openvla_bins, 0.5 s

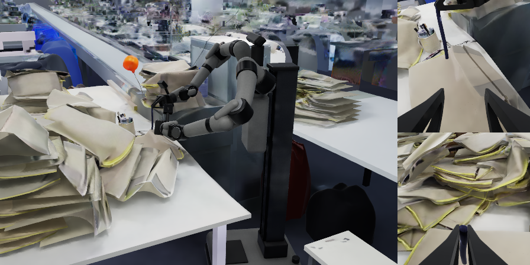R -233 -136 2047, -72 38 -58, -66 -9 75, 8. L -164 -27 1883, -17 -9 98, 98 10 18, 43. Camera 812, 0 -94 -34

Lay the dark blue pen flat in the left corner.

141 136 112 132 107 132 0 124 125 138 135 128 128 124
